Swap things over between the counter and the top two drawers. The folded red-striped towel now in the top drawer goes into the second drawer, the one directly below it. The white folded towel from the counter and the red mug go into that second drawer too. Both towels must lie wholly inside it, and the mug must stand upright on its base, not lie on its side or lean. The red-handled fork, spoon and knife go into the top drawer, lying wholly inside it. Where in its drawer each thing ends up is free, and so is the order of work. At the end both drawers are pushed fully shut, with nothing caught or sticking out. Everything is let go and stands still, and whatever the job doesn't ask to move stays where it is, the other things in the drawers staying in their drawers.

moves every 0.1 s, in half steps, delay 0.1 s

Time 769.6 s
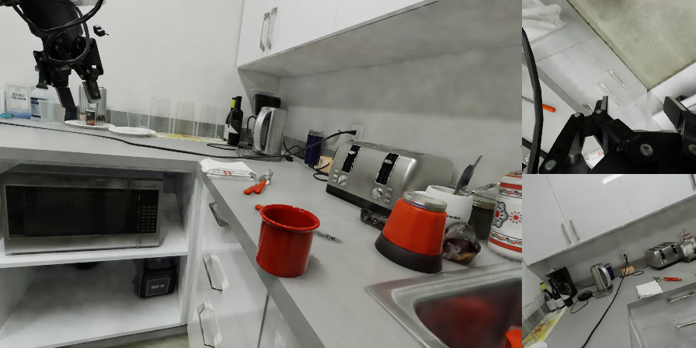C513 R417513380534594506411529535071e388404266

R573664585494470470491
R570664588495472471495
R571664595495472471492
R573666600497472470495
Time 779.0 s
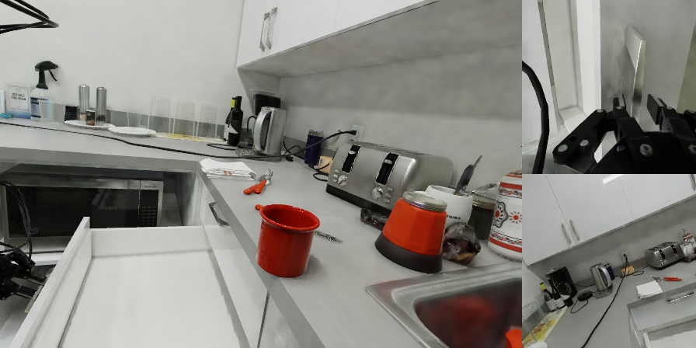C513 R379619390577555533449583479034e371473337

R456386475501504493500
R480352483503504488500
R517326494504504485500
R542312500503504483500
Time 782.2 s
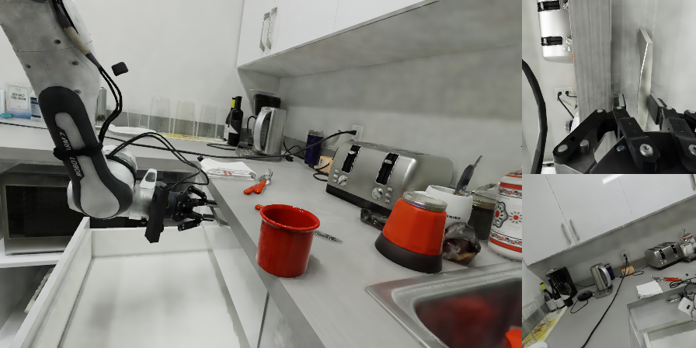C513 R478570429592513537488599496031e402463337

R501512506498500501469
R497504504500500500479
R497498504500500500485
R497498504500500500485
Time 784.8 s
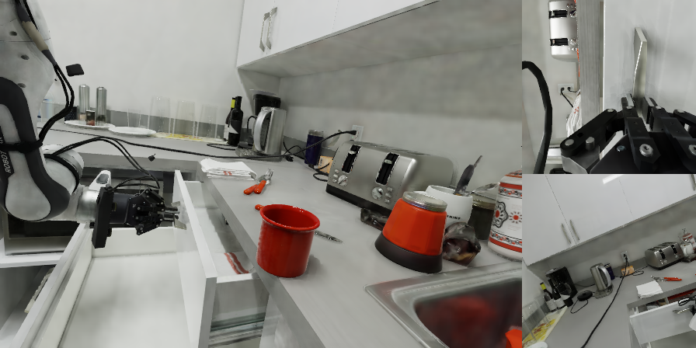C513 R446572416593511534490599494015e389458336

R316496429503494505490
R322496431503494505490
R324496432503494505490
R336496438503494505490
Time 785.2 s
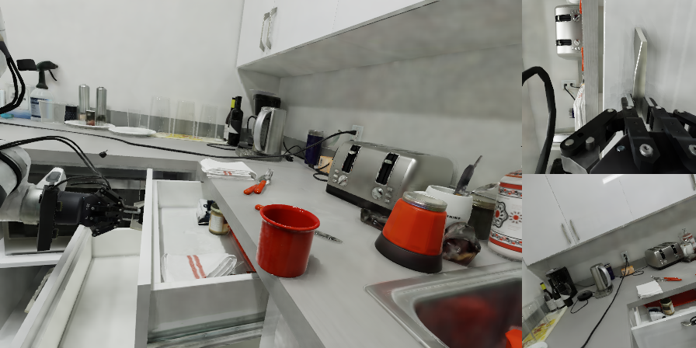C513 R424572407593511534490599494015e379456334

R347496441503494505490
R380496454503494505490
R407494465503494505490
R441494480503494505490
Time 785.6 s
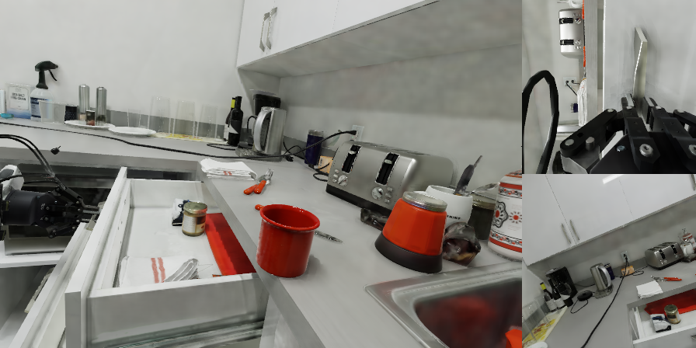C513 R406572400593512535490599494015e372455332

R465494488503496505490
R481494494503496505490
R484494494504496505490
R484494494504496505519
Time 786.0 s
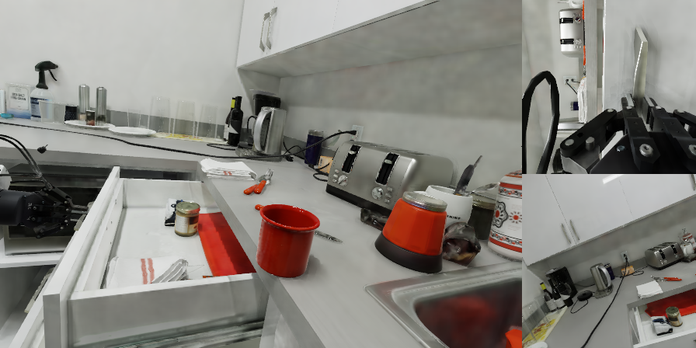C513 R404572400593512535490599494015e370455332

R484494494504496505519
R484494494504496505519
R489490492504496503510
R498486487
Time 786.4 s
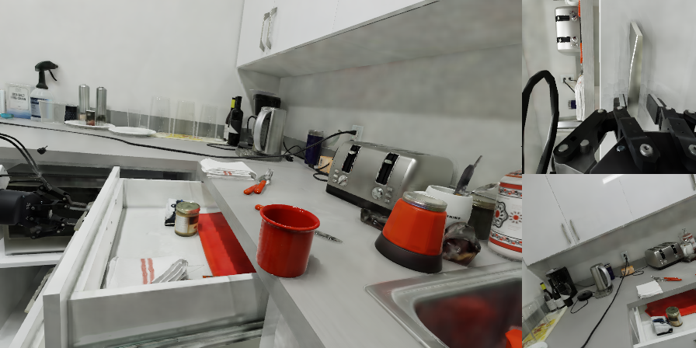C513 R401573401592514536487599494034e370455332

R503486488
R507488488
R509490491
R508494494
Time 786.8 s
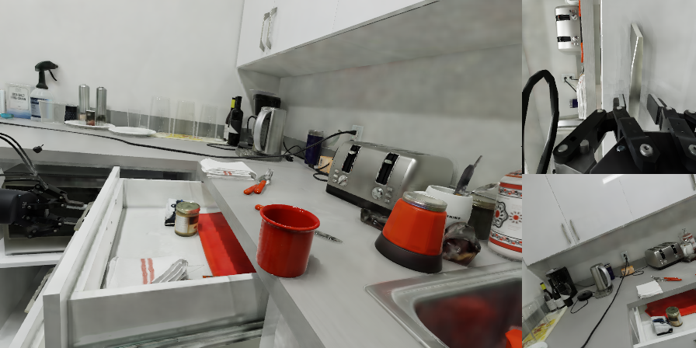C513 R401572399592514537487599495034e370454331

R504498498
hold
hold
hold
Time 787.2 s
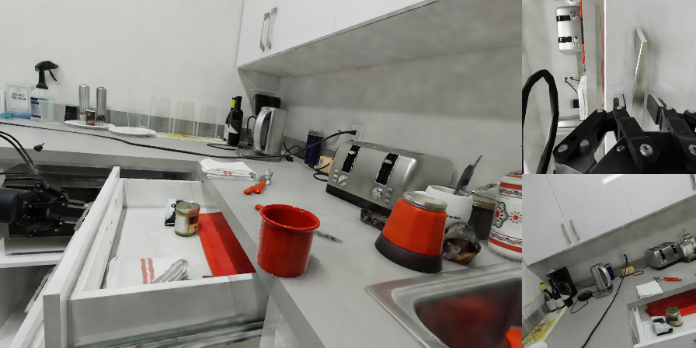C513 R402571399592514538487599495034e369452330

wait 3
R487500495
R471498490
R450486480499502503500
R432474471497504508500
R443444470491504522500
R463414474484504535500
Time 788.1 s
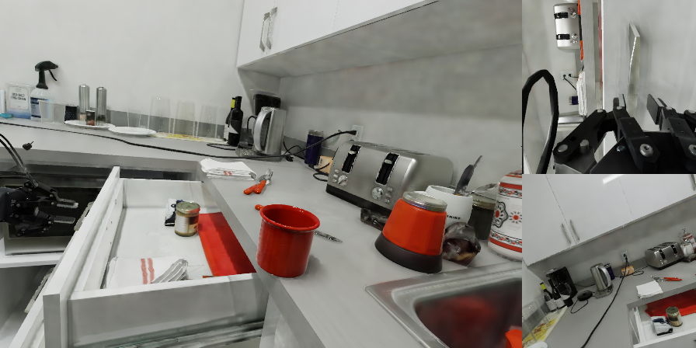C513 R393570397591517539483598495034e369448328

R489386481475504550500
R513366485472504561500
R542358491473504567500
R564360493476504570500
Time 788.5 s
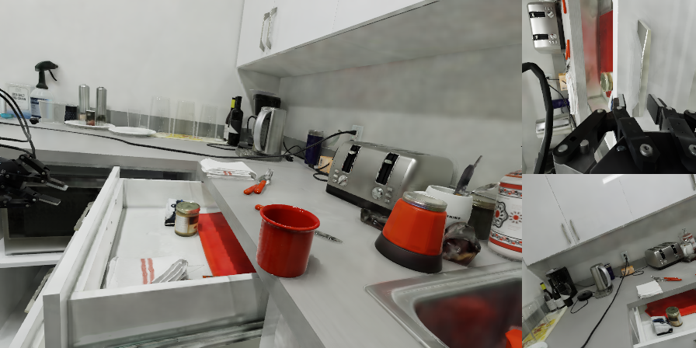C513 R390556399582545534457589486034e378431317

R602380504484508568500
R629402513491510564500
R653432526499514556500
R664458536505516551500
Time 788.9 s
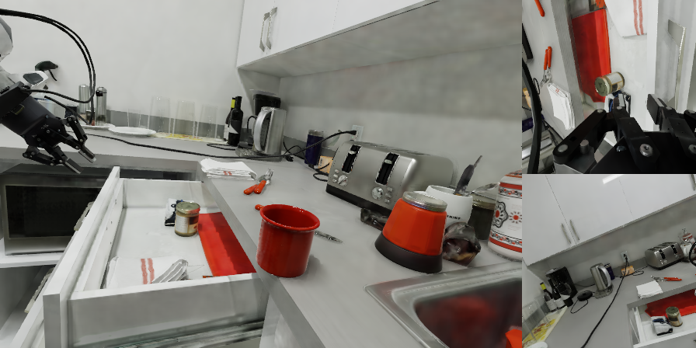C513 R407539403563572528428568486034e392415300

R666476544507518546500
R664486553509520545500
R665486564508520543500
R665486573509520542500
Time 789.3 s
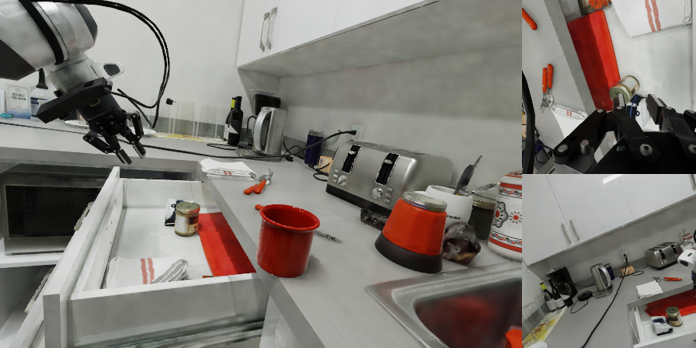C513 R433534408548584526413550498034e402413296

R668490580510518544500
R668496585510518544500
R669500587511516546500
R666502590513516545500
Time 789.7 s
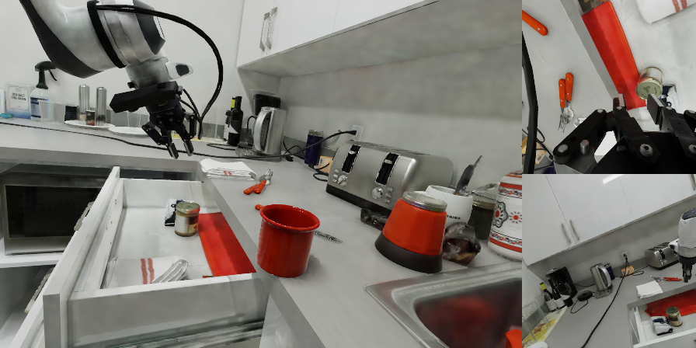C513 R459529416532591527405530512034e413418298

R665504593513516545500
R667508592511516546500
R657520590509512540500
R649530590506508535500
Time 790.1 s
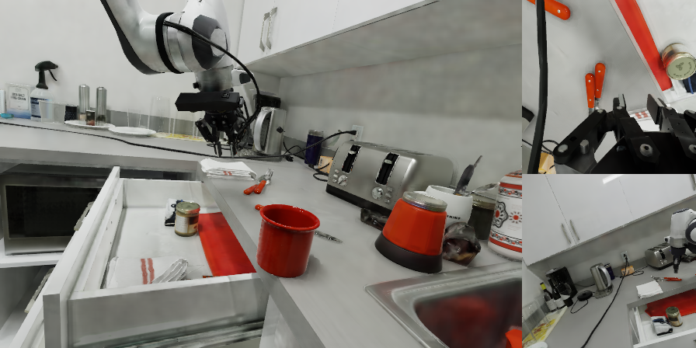C513 R485526425519593532403512523034e427428304

R622544581504502527500
R600552573503500519500
R569548560503498514500
R547538546502496513500
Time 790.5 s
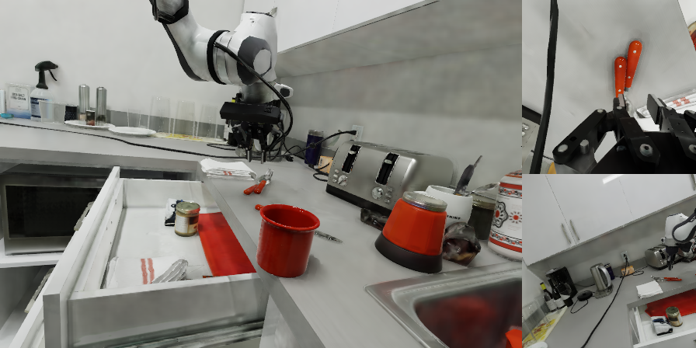C513 R502531433513594533404505526034e437442310

R525526532501496511500
R511514522500496509500
R503510514500496509500
R497508508499496507500
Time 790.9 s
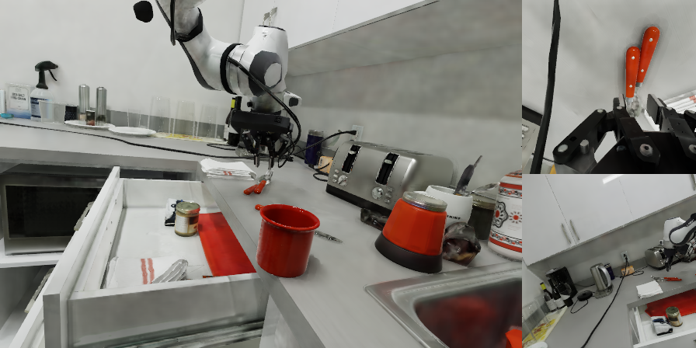C513 R505533437513593534404503526034e440449313

R495510504497496508500
R496512502497496508500
R499510503499496507500
R502508504
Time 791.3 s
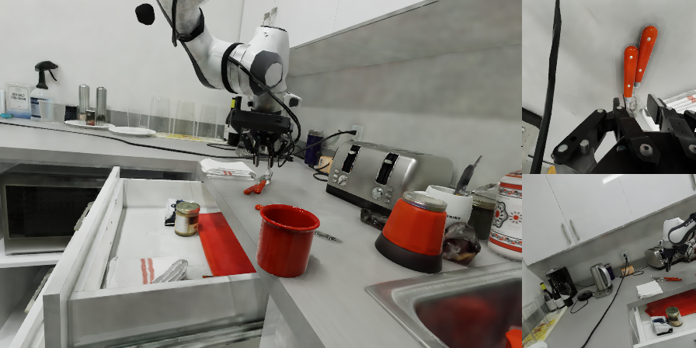C513 R505533437510594533403502525034e440450314

R504504503
hold
hold
R501496497
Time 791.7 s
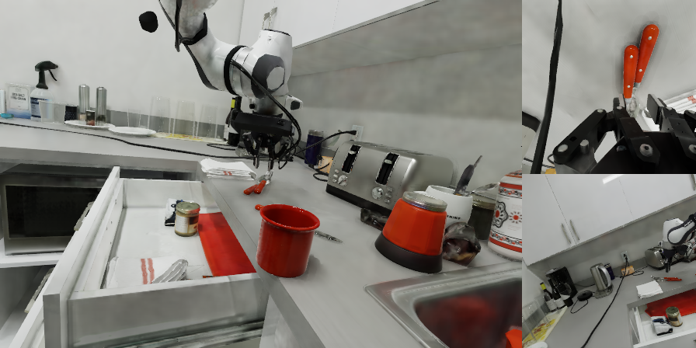C513 R505534438508594533403500524034e441452314

R498498496
R498498496
R496500497
R498500496
R498500496
R498500496
R500514500500500500494
R501530506500500500494
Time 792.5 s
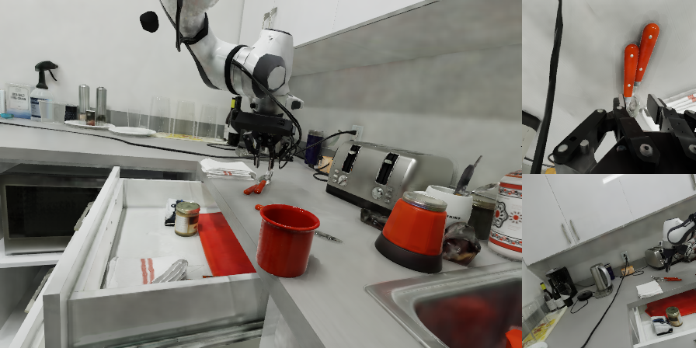C513 R505534438508594534403500524032e441453314

R504550513500500500494
R507566523
R510566529
R514560533
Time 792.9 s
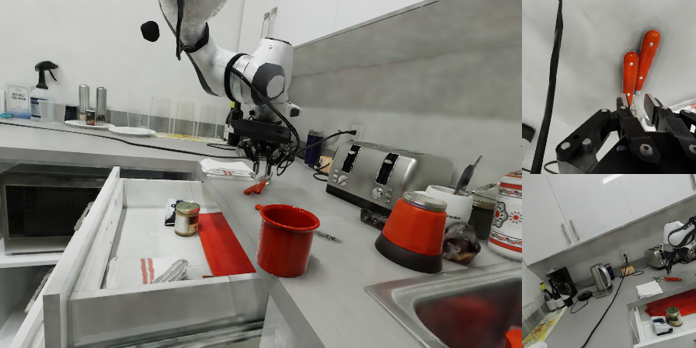C513 R504541438506595532403498524026e442456315

R517548534502500495500
R518538533503500492500
R519524529503500492500
R515514522503500492500
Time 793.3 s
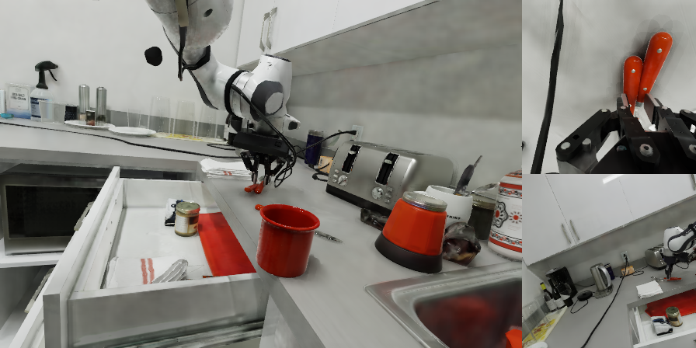C513 R505547440506594533403497524026e443462318

R511512517501500493500
R509512514499500494500
R511510513499500494500
R510508511499500494500
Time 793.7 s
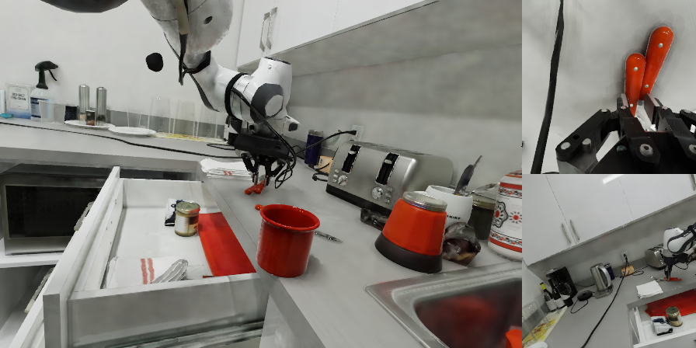C513 R505548442506594533403498524026e442464319

R509508509499500494491
R509508505500500496491
R506508499498500496487
R505508497499500498494
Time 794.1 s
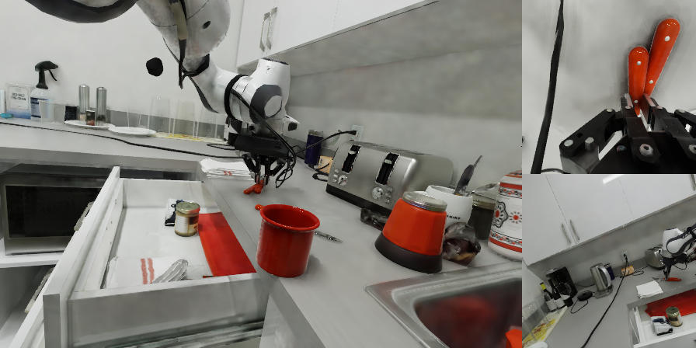C513 R506548443508594534403500523016e442466320

R499496489499500498492
R495482485500500500493
R488450470500500500487
R479418457500500500487
